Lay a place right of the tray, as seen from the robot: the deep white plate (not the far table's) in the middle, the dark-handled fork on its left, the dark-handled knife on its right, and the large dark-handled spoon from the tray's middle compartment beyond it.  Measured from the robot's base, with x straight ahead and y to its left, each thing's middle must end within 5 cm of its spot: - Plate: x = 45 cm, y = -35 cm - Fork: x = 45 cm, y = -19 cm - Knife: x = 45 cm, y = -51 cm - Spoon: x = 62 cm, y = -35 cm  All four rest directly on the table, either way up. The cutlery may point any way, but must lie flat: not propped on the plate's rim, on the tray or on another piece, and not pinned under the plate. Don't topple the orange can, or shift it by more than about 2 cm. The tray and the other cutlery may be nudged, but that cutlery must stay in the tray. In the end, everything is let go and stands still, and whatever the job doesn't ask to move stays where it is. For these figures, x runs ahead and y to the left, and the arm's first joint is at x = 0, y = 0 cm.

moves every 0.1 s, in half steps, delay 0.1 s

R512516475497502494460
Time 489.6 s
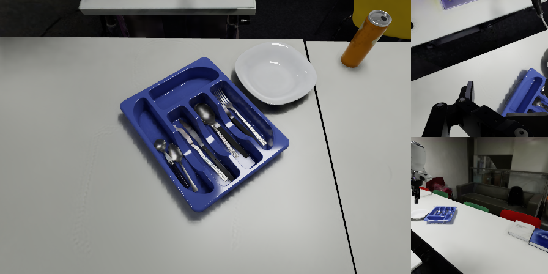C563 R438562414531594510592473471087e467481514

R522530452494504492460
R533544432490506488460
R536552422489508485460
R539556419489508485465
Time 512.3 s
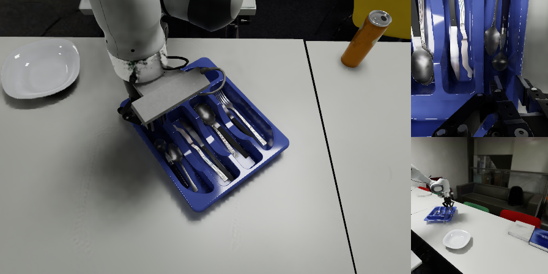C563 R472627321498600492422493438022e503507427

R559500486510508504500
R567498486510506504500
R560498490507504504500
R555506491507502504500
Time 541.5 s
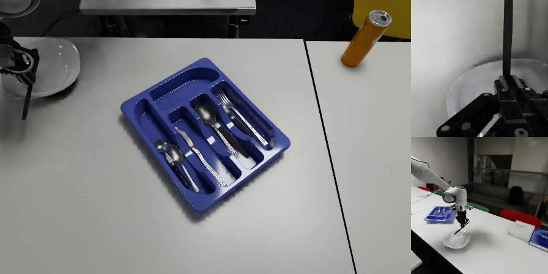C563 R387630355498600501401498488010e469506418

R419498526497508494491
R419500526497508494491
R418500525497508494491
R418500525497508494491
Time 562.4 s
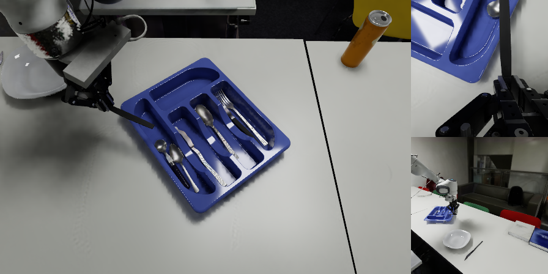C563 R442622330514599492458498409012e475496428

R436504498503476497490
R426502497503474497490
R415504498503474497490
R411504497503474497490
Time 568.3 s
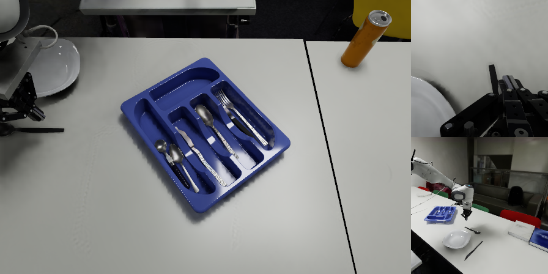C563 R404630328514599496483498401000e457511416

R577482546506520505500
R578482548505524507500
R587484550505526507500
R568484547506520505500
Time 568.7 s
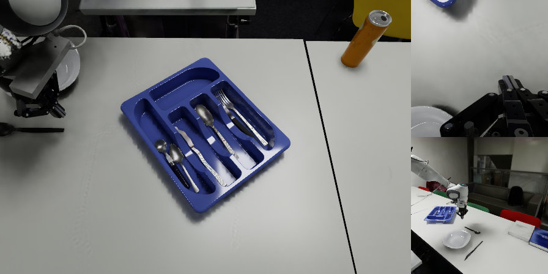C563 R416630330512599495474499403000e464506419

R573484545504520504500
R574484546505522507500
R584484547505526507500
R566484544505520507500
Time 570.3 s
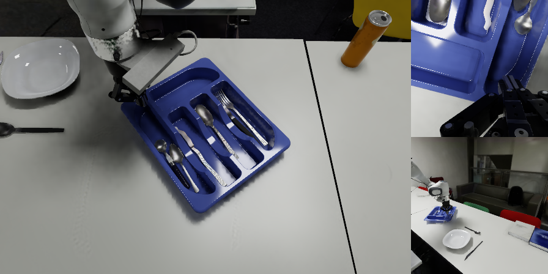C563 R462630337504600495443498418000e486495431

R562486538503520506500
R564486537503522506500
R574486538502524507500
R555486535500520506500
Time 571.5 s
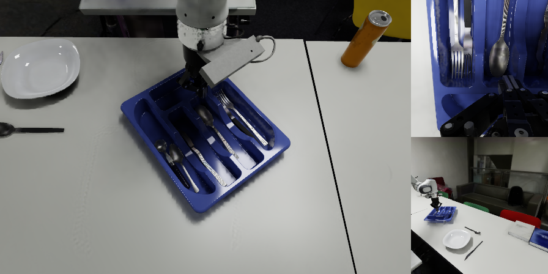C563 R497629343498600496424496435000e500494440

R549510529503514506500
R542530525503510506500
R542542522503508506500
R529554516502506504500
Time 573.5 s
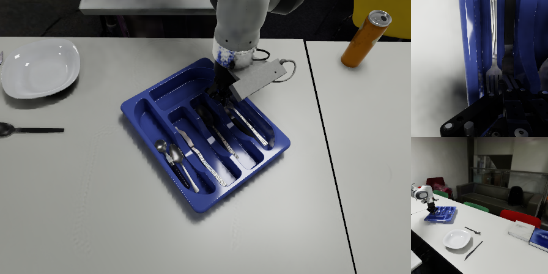C563 R510646348495600497420494440000e510503436

hold
hold
hold
hold
hold
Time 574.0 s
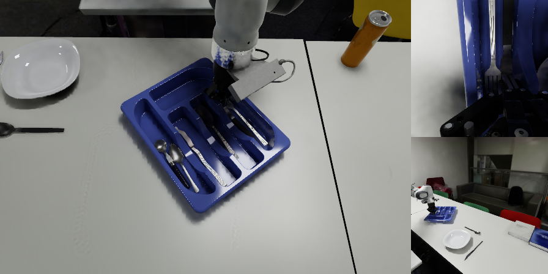C563 R510646348495600497420494440000e510503436

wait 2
R500502500
R497506500
R497510500
R496514499
R496516499
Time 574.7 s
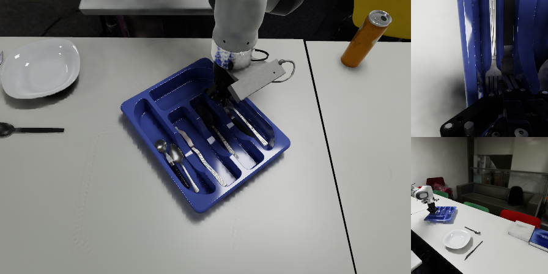C563 R510647348496600497420495440000e509503436

R497518500
R497518500
R497516500
R497516500
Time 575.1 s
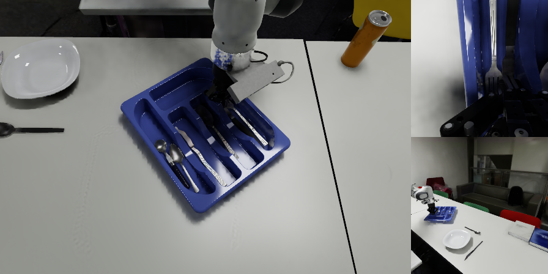C563 R510648348496600496420495441000e509503435

R497516500
R496516502
R496516502
R496516502
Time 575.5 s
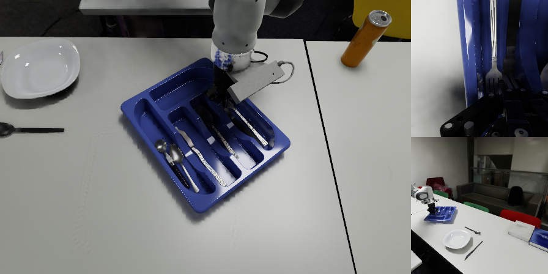C563 R510648348497600496420495441000e509504435

R496514502
R496512502
R494510500
R494508503
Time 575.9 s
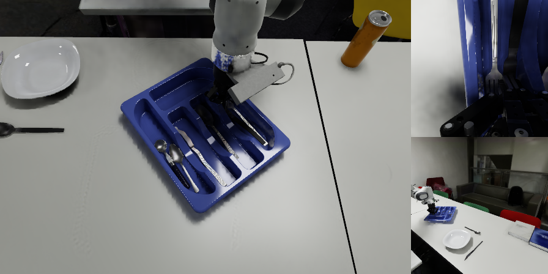C563 R510649348496600496420495440000e510504434

R494506503
R494506503
R494506503
R501508499
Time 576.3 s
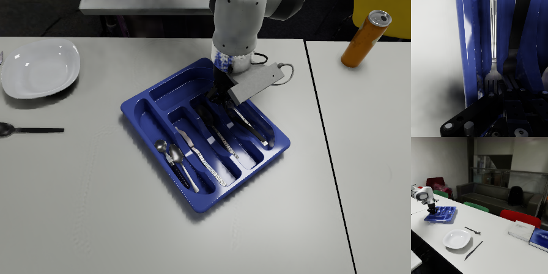C563 R510649348496600496420495440000e510505434

R508508491
R514510485
R518510481
R520510481
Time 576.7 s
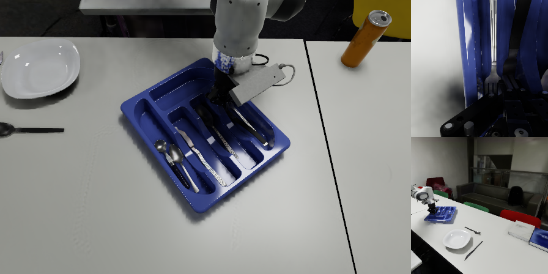C563 R511649346496600495420494440000e510505434

R522510479
R522510482
R523510483506504503500
R521508486506504503500
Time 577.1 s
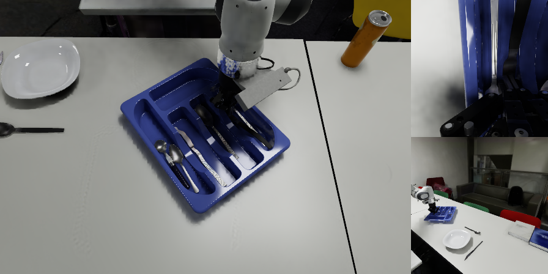C563 R514649343496600494421494439000e511507433

R518508489506504503500
R513508495506506503500
R507506501506506503500
R504500504506506503500
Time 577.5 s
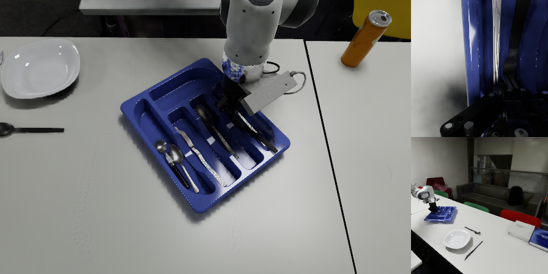C563 R516649340497600494421494439000e512508432

R503494506506506503500
R503486508506504503500
R503480508506504503500
R503466508506504503500
R502452507506504503500
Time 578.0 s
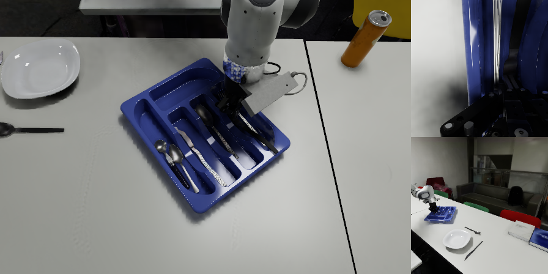C563 R516649340497600495421494439000e512508432

R510440495496504496522
R516430485487504488522
R523438475481504482519
R524452474481502480510
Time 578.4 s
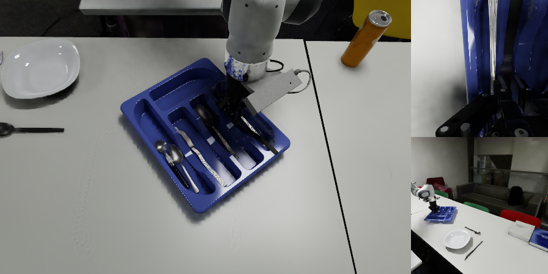C563 R518645337499600491420494440017e511507433

R522466479482500481500
R516472488488500486500
R514478494491500489500
R515480495493500490500
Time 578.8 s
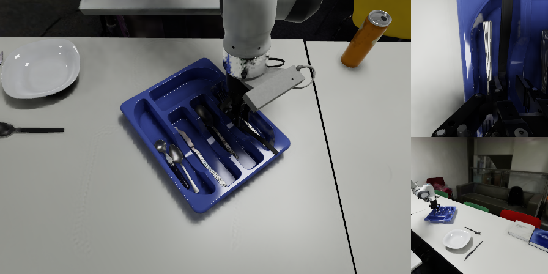C563 R520643332506598483420495441023e509506432

R517482494493498490500
R515484495494498492500
R512484492495500493500
R514486491
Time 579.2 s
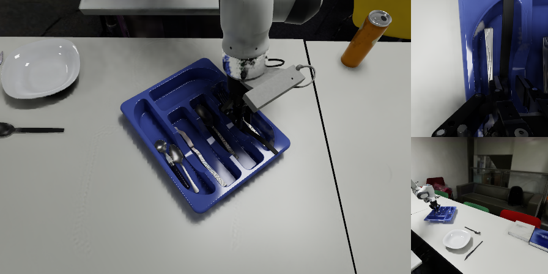C563 R522643331510597480419496441023e507506430

R514486488
R512486490
R511488491
R508488494
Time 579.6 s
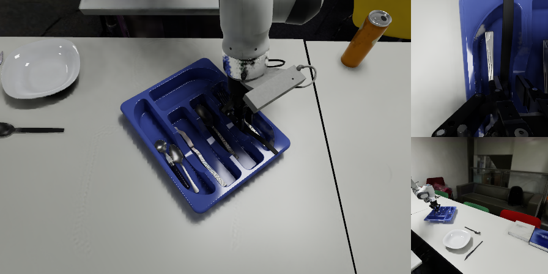C563 R522643330511597479419496441023e507506430

R508488494
R507488495
R507488495
R507490495
R504492498
R503494500
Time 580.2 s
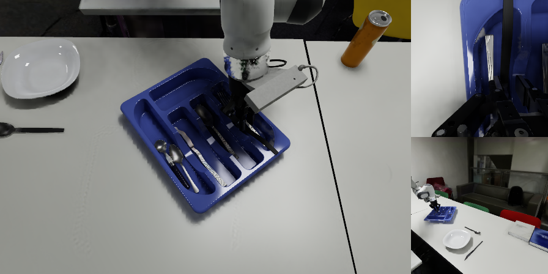C563 R523643329511597479419496441023e507507430

R500494503
R500496503
R500496503
R500496503
R500496503
R500496503
R499498504
R499498504
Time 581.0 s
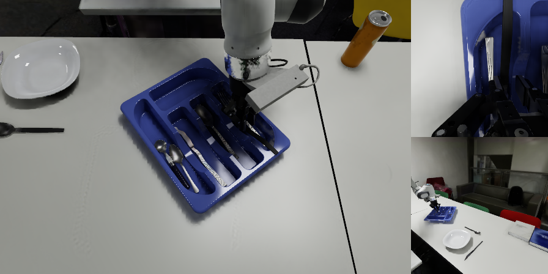C563 R524642329511597478419496441023e507506430

R499500504
R499500504
R497500506
R497500506
R499500504
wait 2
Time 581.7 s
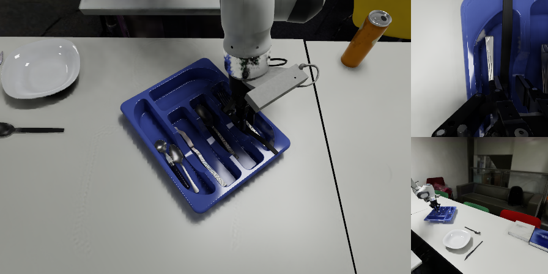C563 R523642329511597478419496441023e507506430

hold
R501508499
R500514497
R498522496
R497526494
R498528493
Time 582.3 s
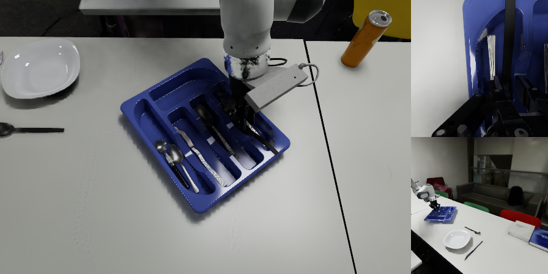C563 R524642330512597479419497441023e506506430

R497530492
R498526490
R498522487
R498518485
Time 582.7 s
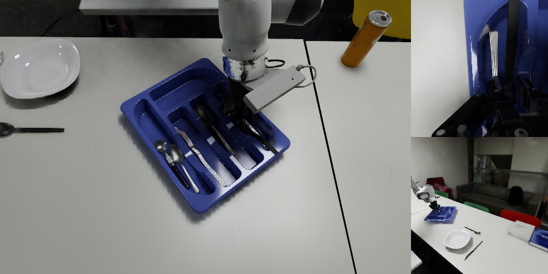C563 R524644331513597480420498441023e506507429

R499516483
R499514483497502503478
R501512484497500503478
R502506489499500501481
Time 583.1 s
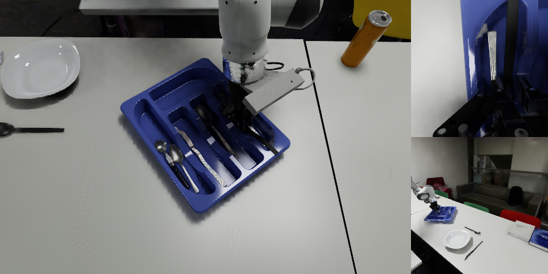C563 R523646330512597479419497441015e507508429

R501502493499502501489
R499504499500502500490
R499504501500502500490
R497504503
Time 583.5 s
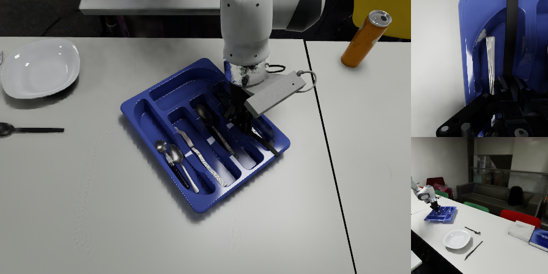C563 R524646329512597478419496441011e507509428

R497504503
R497504503
R497504503
R496496504
R497490506
R497480506
R496470507
R496446507
R498422509
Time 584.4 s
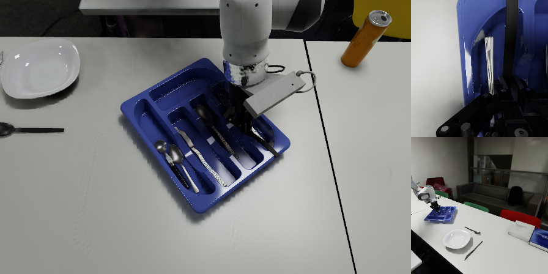C563 R523646328511597478419496441011e507509428

R502394510
R502374515
R502396524507500498490
R498426531508500497490
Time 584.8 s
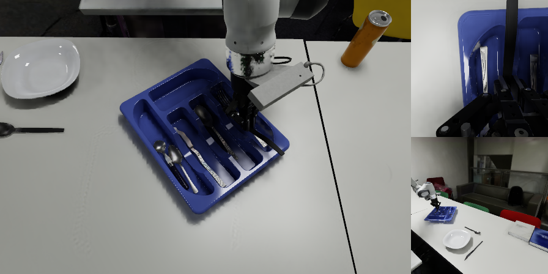C563 R523637325510596475419493441011e507506431

R496458534508500500490
R493476534508500500490
R496482531507500501490
R498480528507500501490
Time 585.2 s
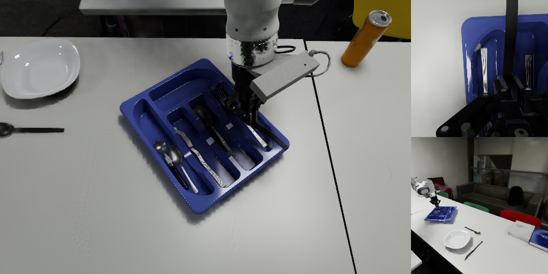C563 R524631326511596476419495441011e506501434

R500478524
R499480516
R499486510
R497494503
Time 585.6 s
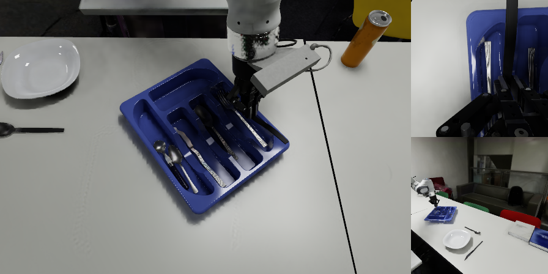C563 R524629329511597478419496441011e505499436

hold
R500506497
R501506496
R503506494
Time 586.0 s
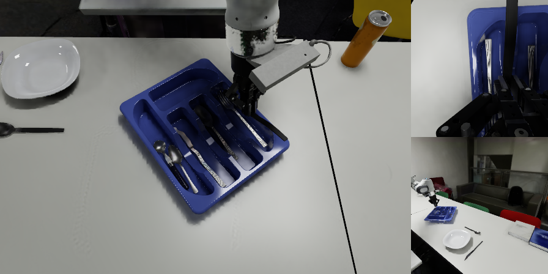C563 R523628330511597479419496441011e504498437

R503504494
R503504494
R501504493
R501504493
R501504493
R501504493
R501502493
R501502493
R501500493
R501500496
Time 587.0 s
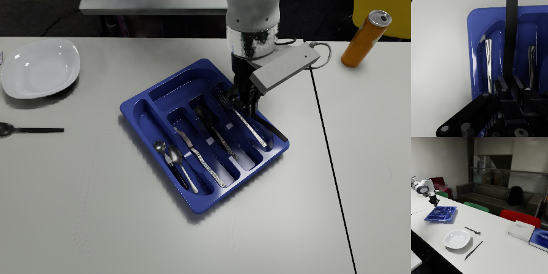C563 R523628329511597479419496441011e505499437

hold
hold
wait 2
R472492512503506500490
R446482523504512501490
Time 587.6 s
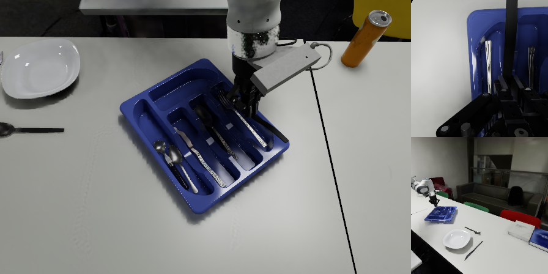C563 R523628329511597479419496441011e505499437

R421476536507514501490
R435476541507510501490
R436472552508512500490
R436472561510512498490
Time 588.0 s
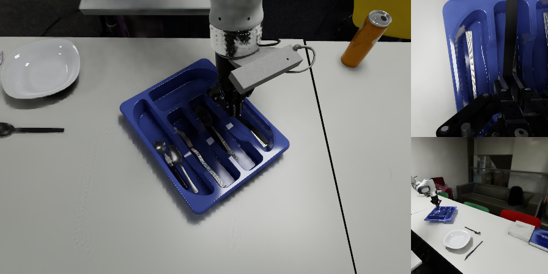C563 R513627329507597479415495447011e503497437

R425472567513514498490
R444476560511510497490
R440478562511512497490
R438482565510512498490
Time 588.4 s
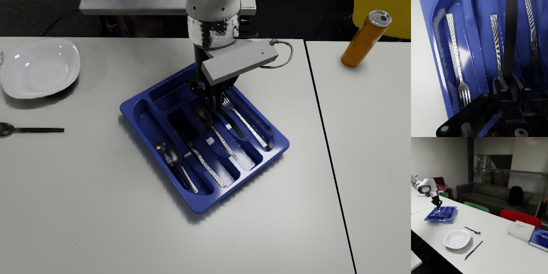C563 R503625333505598481412495453011e499494440

R426484568510514498490
R446486559508510497490
R444486560510512495490
R440486562511512497490
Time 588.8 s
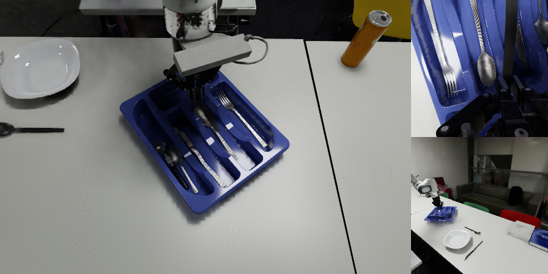C563 R492624338502599484409495459011e496491441

R429488565511514497490
R449488556510510495490
R447488557510512495490
R443488559510512495490
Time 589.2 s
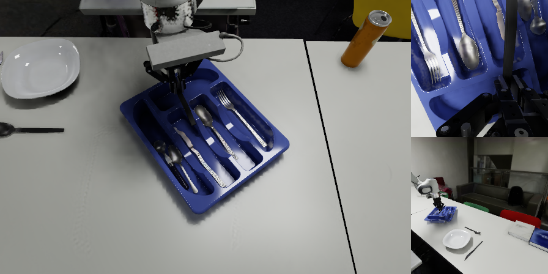C563 R481624343500599487406495466011e493489443

R430488561510514495490
R448488553508510494490
R447488555508512494490
R443488556510512495490
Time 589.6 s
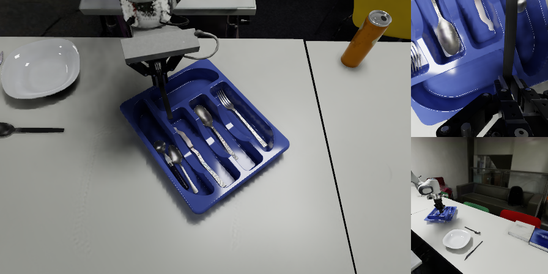C563 R471624348498599490404495471011e490488444

R433488561510514495490
R451488550508510494490
R450488552507512493490e471482522
R447488552508514494490e474482522
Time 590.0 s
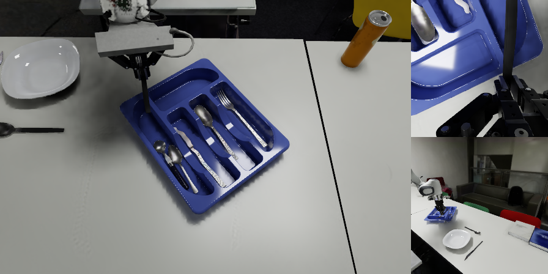C563 R459624353496600494402495479011e487486445

R437490556508514494490
R457492547507510493490
R455494549508510494490
R450494549508510494490
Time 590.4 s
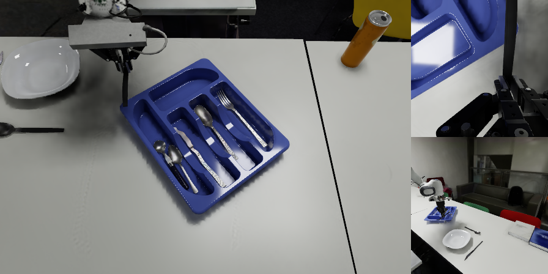C563 R448624358495600497401494487011e485486445

R436492552508514494490
R451492544505510494490
R448496545505512494490
R447500546508512494490e485496502
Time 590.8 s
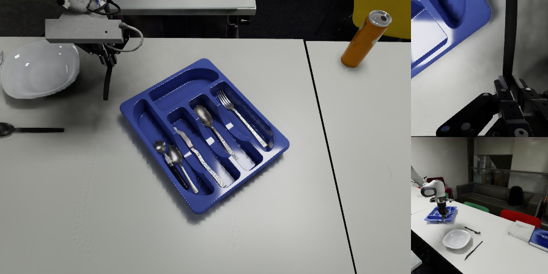C563 R438623363494600500400494493011e483485445

R437504551508514494490e486500495
R451502542507510495490
R460530534504504496490
R469554528503498494490
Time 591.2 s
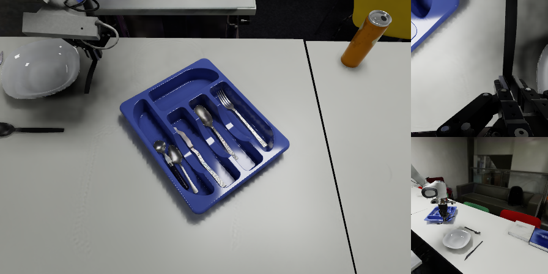C563 R428624368494600504400494501011e482486443

R473570527503496494490
R478582518
R486584506
R494576497
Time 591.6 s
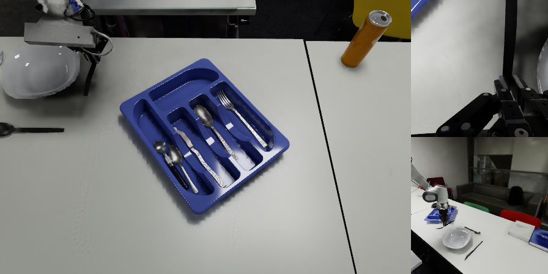C563 R425633373496600506400496502011e482490437

R497566492497494500490
R497554489496496499490
R497534489496496499490
R495526490494496497490
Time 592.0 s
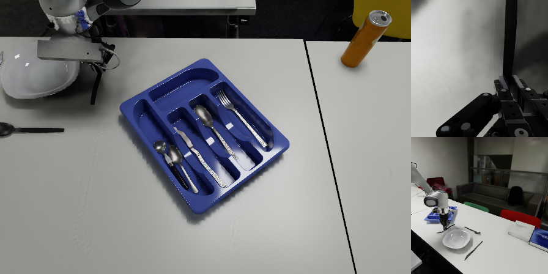C563 R425642373495600507400495502011e483495430

R497522492494496497490
R498520493494496497490
R498518493494496497490
R498518493496496499490
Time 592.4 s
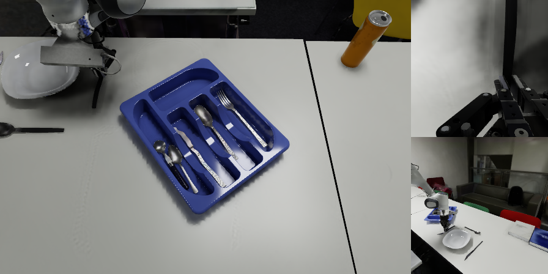C563 R424646373496600507400495502011e482498427

R498518493496494499490
R500514494496494499490
R500514494494496497490
R500512494494496497490
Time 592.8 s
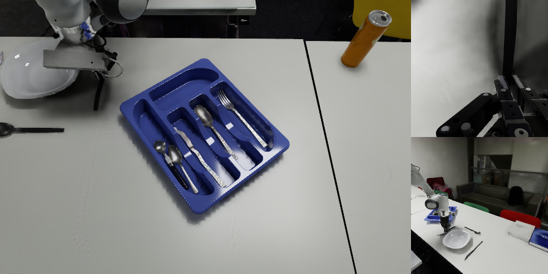C563 R424648373495600507400495501011e482499426

R497508494494496497514
R497506494496496499512
R500502494496496499511
R500502494496496499500
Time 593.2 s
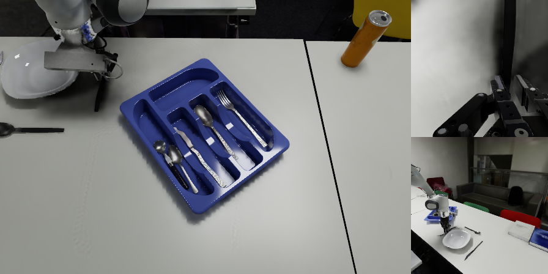C563 R424649373495600507400495502021e482500425

R501502496494496497500
R501502496494496497500
hold
hold
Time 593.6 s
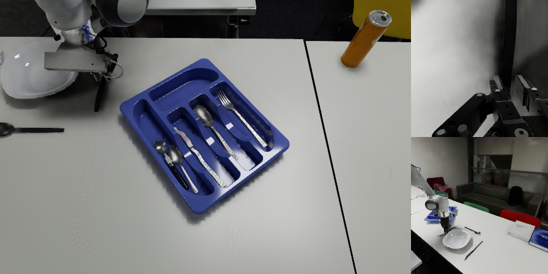C563 R424650372496600506400496501022e482500425

hold
hold
R503498503
R503498503
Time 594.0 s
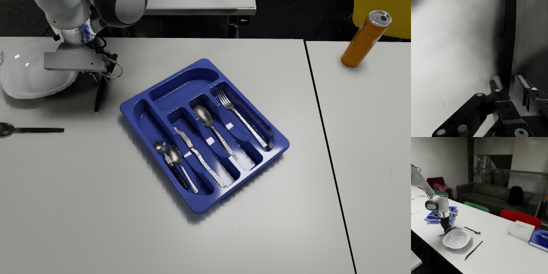C563 R424650372496600505400496500022e481500425

R503496503
R503496503
R503496503
R503496503
R503496503
R501496501
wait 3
